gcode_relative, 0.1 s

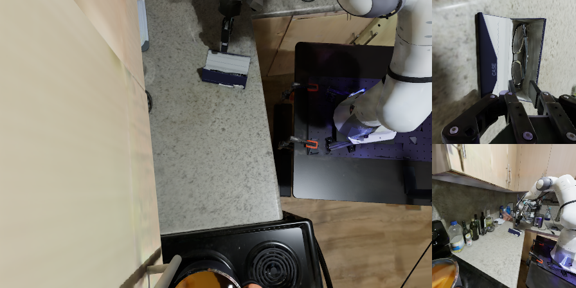R 471 -220 82, 7 66 -75, 10 74 66, 25. Camera 474 272 1036, 1 -15 -99, -100 -5 0

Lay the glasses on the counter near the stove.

G91 G1 X-1.1 Y2.7 Z1.1 A-1.1 B0.0 C-0.1 S22.1
